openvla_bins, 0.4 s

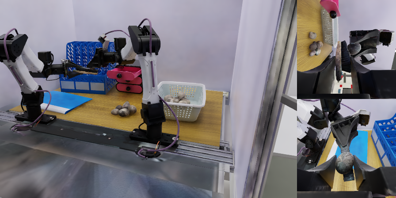R -310 -187 1179, -98 -3 19, 19 -27 94, 38. L -371 -159 1202, 95 -8 29, 2 -94 -35, 33. Camera 493, 0 -93 -36

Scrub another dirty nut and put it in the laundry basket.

128 128 128 128 128 128 0 128 128 128 128 128 128 0
